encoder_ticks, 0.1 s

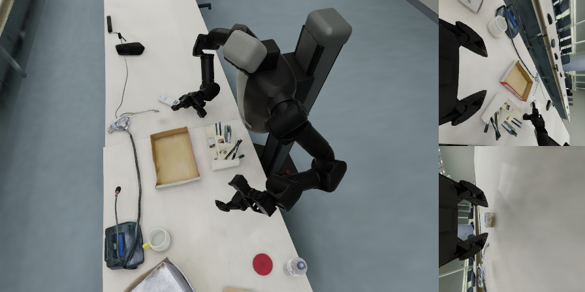R joints -53 -59 117 -106 84 54 77, 389 -426 22, 54 -57 -61, 73 69 0, 75. L joints 39 20 46 -144 2 37 -79, 275 318 208, 49 -59 -64, -78 -63 -2, 92. Camera 379 680 1208, -13 -51 -85, -97 26 0
1443,1377,3380,838,3003,2664,2921,75,2495,2280,2566,409,2075,2473,1151,92

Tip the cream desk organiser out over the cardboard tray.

1412,1338,3385,767,3043,2645,2974,76,2468,2380,2450,385,2058,2488,1143,91
